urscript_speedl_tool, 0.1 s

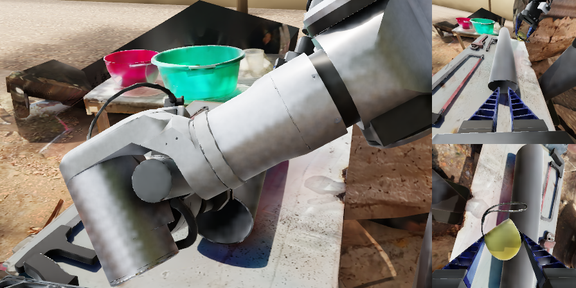R 176 320 920, -31 87 -38, -95 -31 6, 79. L -18 329 574, 26 39 89, 96 -17 -20, 21. Camera 472, 0 41 91, 100 0 0

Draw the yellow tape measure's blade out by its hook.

speedl(in_tool([-0.079, -0.074, -0.012, 0.09, 0.26, 0.33]), a=5) # right
rq_move(159) # right
speedl(in_tool([0.000, 0.000, 0.000, 0.00, 0.00, 0.00]), a=5) # left
rq_move(201) # left
